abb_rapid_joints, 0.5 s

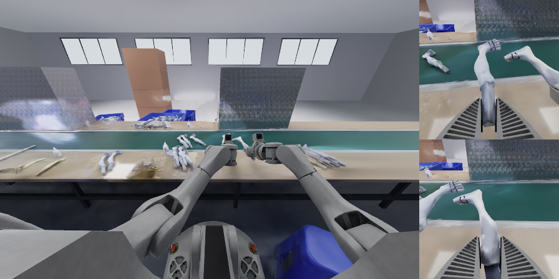R joints -65 -26 -14 -103 46 -53 -27, 491 -230 120, 86 3 -51, 3 -100 0, 34. L joints 55 -9 34 -82 -31 46 43, 479 -86 119, 86 -10 -51, -12 -99 0, 22. Base. Camera -242 26 583, 89 0 -46, 0 -100 0
T_ROB_R: MoveAbsJ [-65.1,-25.6,-13.5,-103.0,46.3,-52.6,-27.5], vmax, fine, tool0;
T_ROB_R: g_MoveTo 33.9;
T_ROB_L: MoveAbsJ [55.4,-9.2,33.8,-82.1,-30.9,45.6,42.7], vmax, fine, tool0;
T_ROB_L: g_MoveTo 22.0;
Set_base [0.0,0.0,0.0];

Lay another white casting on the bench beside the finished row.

T_ROB_R: MoveAbsJ [-67.0,-27.0,-9.6,-100.8,48.7,-56.0,-27.9], vmax, fine, tool0;
T_ROB_R: g_MoveTo 0.0;
T_ROB_L: MoveAbsJ [53.2,-15.5,35.0,-72.1,-31.5,45.2,43.8], vmax, fine, tool0;
T_ROB_L: g_MoveTo 0.0;
